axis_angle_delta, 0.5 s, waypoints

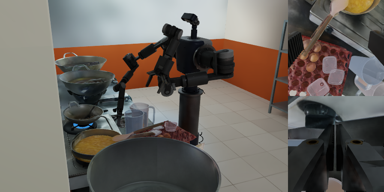R 551 -84 67, 31 67 -67, 1 -71 -70, 2. L 467 380 476, 45 0 -89, 50 -83 25, 75. Camera 990 1675 950, -32 -88 -34, -94 34 0

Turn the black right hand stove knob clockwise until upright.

right position: 0.0 0.1 -0.4; rotation: -0.80 0.51 -0.33 0.1; gripper: 0.4
left position: 0.0 0.0 0.0
